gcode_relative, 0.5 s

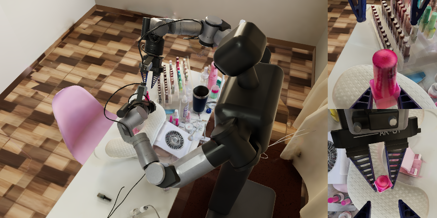R 455 -62 307, -5 53 -85, 100 8 -1, 33. L 453 -39 223, 18 -87 -46, -98 -21 0, 27. Camera 12 745 1217, 26 -59 -76, -91 -41 0

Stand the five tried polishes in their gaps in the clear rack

T1 G91 G1 X-3.3 Y25.8 Z-18.5 A0.3 B0.1 C0.4 S27.1
T2 G91 G1 X0.0 Y0.0 Z0.0 A0.0 B0.0 C0.0 S0.0
